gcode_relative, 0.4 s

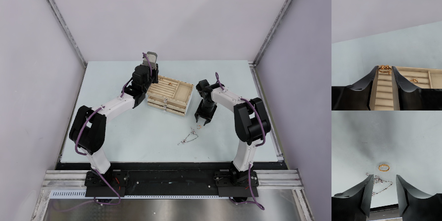R 292 -167 42, 5 -1 -100, -46 -89 -2, 37. L 486 78 233, 94 -29 -17, -29 -96 1, 20. Camera -181 14 952, 51 1 -86, 0 -100 -1

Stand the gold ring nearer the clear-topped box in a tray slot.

T1 G91 G1 X8.6 Y1.2 Z-22.3 A0.4 B2.3 C4.7 S38.1
T2 G91 G1 X0.0 Y1.0 Z-67.1 A1.9 B3.7 C0.3 S9.2
